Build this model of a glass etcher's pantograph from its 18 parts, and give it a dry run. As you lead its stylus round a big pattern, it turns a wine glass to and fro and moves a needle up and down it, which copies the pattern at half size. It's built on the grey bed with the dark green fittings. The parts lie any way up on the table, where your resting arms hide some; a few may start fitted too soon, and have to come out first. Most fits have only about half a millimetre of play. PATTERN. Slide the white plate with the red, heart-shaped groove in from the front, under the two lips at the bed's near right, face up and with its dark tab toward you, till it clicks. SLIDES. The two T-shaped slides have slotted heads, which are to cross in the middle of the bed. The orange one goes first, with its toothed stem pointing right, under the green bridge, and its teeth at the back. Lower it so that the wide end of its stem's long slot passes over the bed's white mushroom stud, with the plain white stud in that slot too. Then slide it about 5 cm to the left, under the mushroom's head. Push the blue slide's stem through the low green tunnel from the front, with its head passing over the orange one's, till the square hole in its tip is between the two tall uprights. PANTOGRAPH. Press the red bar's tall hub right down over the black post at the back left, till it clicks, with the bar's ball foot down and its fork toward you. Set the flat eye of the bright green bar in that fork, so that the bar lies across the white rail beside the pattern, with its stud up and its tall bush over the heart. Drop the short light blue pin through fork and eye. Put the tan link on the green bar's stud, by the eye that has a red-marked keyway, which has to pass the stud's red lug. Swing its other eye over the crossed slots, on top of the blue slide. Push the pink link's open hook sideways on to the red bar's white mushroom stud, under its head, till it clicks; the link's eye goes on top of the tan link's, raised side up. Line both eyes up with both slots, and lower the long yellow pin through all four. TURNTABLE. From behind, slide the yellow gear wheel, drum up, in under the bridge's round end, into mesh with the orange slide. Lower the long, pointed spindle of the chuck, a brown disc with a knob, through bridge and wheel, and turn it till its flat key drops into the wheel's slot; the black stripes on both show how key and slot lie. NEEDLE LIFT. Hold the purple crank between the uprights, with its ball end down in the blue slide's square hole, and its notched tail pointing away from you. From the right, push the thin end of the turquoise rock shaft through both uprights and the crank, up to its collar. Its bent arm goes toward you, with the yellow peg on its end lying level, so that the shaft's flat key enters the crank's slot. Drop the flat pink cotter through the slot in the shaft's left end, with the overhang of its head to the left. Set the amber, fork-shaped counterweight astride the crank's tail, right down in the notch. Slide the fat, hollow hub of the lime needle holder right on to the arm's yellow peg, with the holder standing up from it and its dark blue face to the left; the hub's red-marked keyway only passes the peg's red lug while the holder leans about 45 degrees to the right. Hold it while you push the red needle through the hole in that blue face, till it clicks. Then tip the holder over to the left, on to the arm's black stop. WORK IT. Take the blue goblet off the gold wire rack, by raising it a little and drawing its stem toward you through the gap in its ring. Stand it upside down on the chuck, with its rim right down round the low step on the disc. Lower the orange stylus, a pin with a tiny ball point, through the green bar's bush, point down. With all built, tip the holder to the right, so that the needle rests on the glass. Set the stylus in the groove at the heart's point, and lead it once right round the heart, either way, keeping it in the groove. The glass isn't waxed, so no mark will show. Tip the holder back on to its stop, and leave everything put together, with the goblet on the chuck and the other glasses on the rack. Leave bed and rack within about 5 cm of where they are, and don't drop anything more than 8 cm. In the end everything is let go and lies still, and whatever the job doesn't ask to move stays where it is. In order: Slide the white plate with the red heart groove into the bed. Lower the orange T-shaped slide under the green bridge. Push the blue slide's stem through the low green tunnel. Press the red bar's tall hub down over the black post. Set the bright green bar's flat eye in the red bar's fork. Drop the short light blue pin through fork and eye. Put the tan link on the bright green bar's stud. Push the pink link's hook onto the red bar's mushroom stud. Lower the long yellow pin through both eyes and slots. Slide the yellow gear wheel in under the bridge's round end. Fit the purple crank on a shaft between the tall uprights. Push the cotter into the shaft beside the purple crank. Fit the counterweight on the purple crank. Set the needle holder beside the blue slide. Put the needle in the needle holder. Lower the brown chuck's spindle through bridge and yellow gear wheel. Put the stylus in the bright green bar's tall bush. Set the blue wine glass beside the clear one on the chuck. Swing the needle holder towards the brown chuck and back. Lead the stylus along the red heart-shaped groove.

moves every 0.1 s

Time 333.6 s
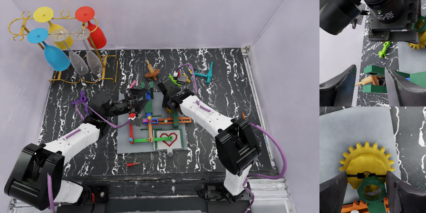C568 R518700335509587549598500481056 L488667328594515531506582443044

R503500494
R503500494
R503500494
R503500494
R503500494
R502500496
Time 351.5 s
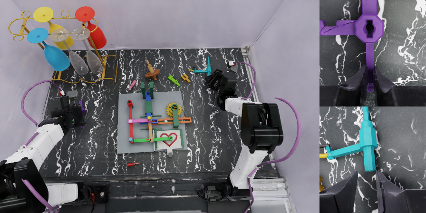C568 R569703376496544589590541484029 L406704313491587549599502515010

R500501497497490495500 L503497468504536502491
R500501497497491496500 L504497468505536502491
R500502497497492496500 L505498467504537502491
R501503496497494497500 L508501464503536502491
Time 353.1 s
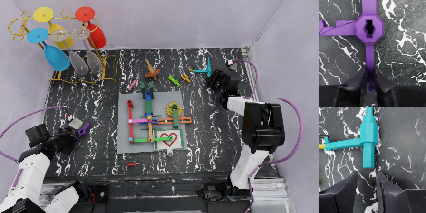C568 R569704375488548587593536493029 L403706287520587546586507450010

R500497501 L512509498495505491491
R500497501 L510506501496505492491
R500497501 L509501503498504493491
R500497501 L509500501499504494491
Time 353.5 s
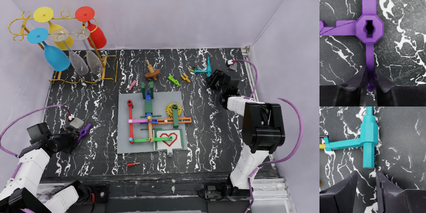C568 R569704375488548587593536493029 L403708287523588542586502449010

R500497501 L509500499499504494491
R500497501 L509500499499504494491
R500497501 L509500499499504495491
R500497501 L509500499499504495491
R500497501 L509500498499504495491
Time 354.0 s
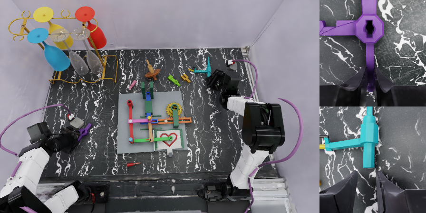C568 R569704375488547587593536493029 L404708287525588542585501448010

R500497501 L508500498500503496491
L506499498500502497491
L503499499
hold
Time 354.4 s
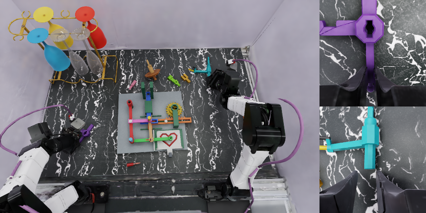C568 R569703375488547588593536493029 L406708286529587540584497446010

L499499502
L499499502
L498499502
L498499502
L498499502
L499499502
L499499502
L499499502
R500501501 L499499502501500500525
R501501502 L499499502501500500525
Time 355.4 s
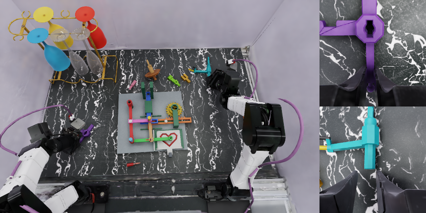C568 R569703375488547588593536493029 L406708286529587540584497446021

R502502503 L499499502501500500524
R503503505 L499499501501500501505
R503505505 L499495500503499502500
R503508505 L498490499505499503500
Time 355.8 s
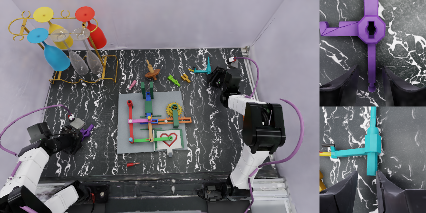C568 R569700378489544589593536494029 L406707287528586542584499446036

R502513504497501500500 L498483497510499506500
R501518503495500500500 L499480493512498507500
R501522502494500501500 L504485491506498506500
R501525502494500501500 L507490491499498505500
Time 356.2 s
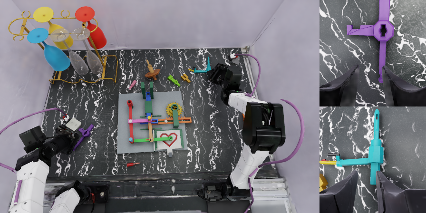C568 R570697381489541590593536495029 L404697289519580557584517448036

R501529500493500501500 L511496495487498505500
R502531500493500501500 L512496498478496506500
R502530500493500501500 L511490507474494509500
R502528501493500501500 L508489511472491512500
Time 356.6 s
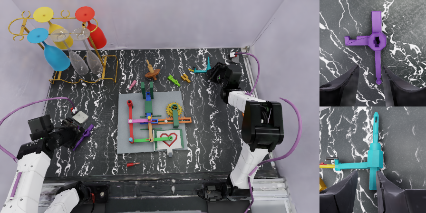C568 R570697383489542590593536495029 L410692294518587546581513443036

R501527500493500501500 L509496509470489514500
R501527499493500501500 L509501507469489515500
R500528497493500501500 L503504498476489513500
R500529495493500501500 L500506496477490513500
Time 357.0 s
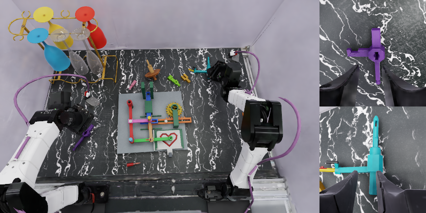C568 R570697384489542590593536495029 L415691302509596526582508443036

R500529494493500501500 L499507494479491513500
R500528494494500501500 L500505498480493512500
R500528494494500501500 L501508497482494512500
R500525495494500501500 L499508492483495512500
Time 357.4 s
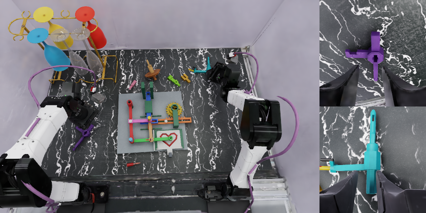C568 R570702384489545589593536493029 L417693305502599512584505445036

R500516496496500500500 L498507492484495511500
R500505498 L497505492487496510500
L496505491487497509500
L496505491487497510500
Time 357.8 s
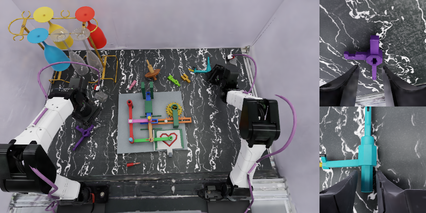C568 R570705383489547588593536492029 L418694307499600504585503447036

L497505492488498509500
L497506492488498509500
L497506490488498509500
L496503490490498509500
